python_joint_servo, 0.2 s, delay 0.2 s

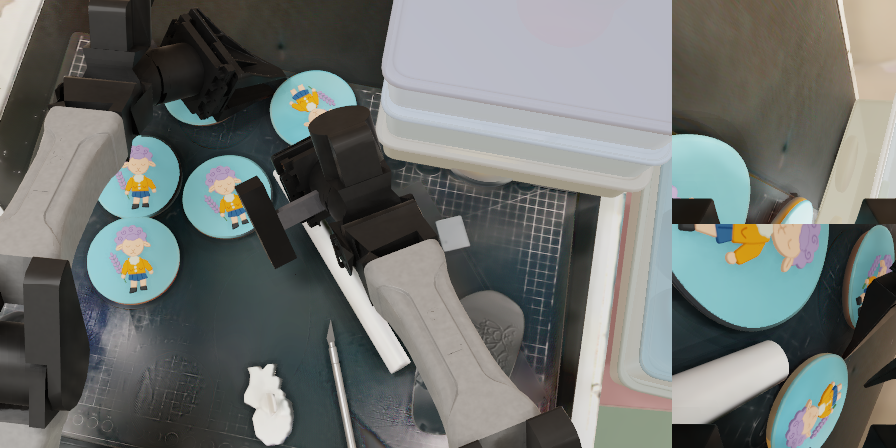R joints 32 146 118 -17 -5 -95, 574 77 25, 55 45 -71, 55 45 71, 29. L joints 5 150 121 -16 37 -57, 616 170 29, 61 -55 -57, 40 -40 82, 27. Camera 216 16 893, 28 5 -96, 19 -98 0
right.servo_j([0.561, 2.547, 2.054, -0.294, -0.086, -1.657])
right.gripper.move(0.029)
left.servo_j([0.087, 2.616, 2.104, -0.276, 0.649, -1.002])
left.gripper.move(0.027)

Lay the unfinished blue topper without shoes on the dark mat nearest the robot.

right.servo_j([0.562, 2.550, 2.068, -0.307, -0.078, -1.661])
left.servo_j([0.078, 2.617, 2.099, -0.273, 0.664, -1.004])
left.gripper.move(0.028)
